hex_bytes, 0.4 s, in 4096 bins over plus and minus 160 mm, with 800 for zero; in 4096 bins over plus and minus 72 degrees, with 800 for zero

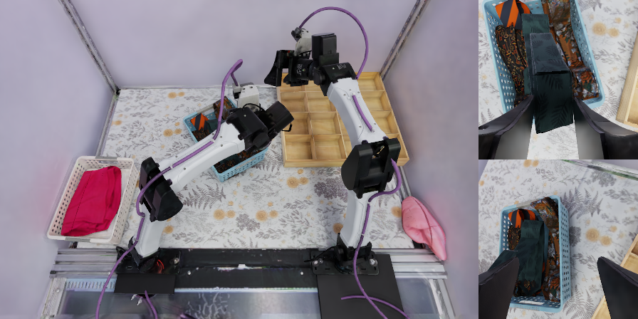R 108 672 685, -62 47 63, 78 42 46, 83. L -4 713 522, -25 55 79, 96 4 28, 40. Camera 960, -2 87 50, 100 2 0

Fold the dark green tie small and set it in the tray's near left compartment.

8A766166A94581981E000A258366B57D890D80EB59
